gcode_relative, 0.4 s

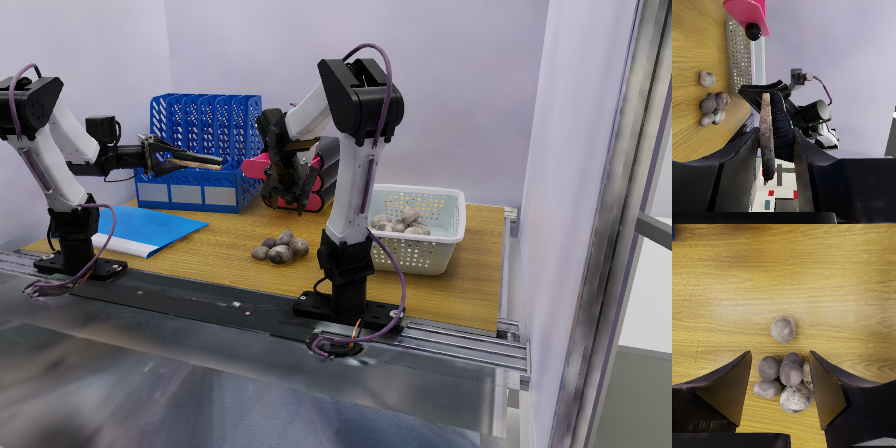R 255 -80 109, 71 18 -68, 7 -98 -19, 59. L 246 190 205, 57 -82 -2, 2 -1 100, 33. Camera -763 -522 493, 89 28 -36, 31 -95 0

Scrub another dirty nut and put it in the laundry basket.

T1 G91 G1 X0.0 Y-0.2 Z-0.2 A-0.2 B0.1 C-0.3 S59.1
T2 G91 G1 X0.0 Y0.0 Z0.0 A0.0 B0.0 C0.0 S0.0
